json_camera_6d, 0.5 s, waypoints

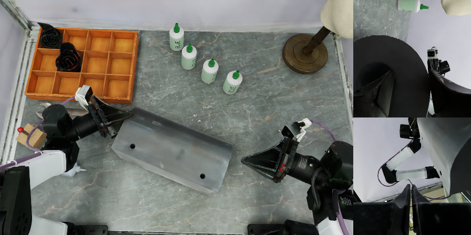R 175 100 641, -88 -37 29, 4 55 83, 0. L -144 1 777, 84 -43 33, 12 -45 -89, 53. Camera 866, 0 -29 -96
{"right": {"position": [0.175, 0.100, 0.641], "rotation": [0.474, -0.743, 0.472, 0.041, 0.554, 0.831], "gripper": 0.000}, "left": {"position": [-0.144, 0.001, 0.777], "rotation": [-0.530, -0.784, 0.323, 0.118, -0.445, -0.888], "gripper": 0.053}}

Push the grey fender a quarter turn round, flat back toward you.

{"right": {"position": [0.175, 0.100, 0.641], "rotation": [0.474, -0.742, 0.473, 0.040, 0.555, 0.831], "gripper": 0.000}, "left": {"position": [-0.129, 0.014, 0.759], "rotation": [-0.480, -0.837, 0.261, 0.090, -0.344, -0.935], "gripper": 0.016}}
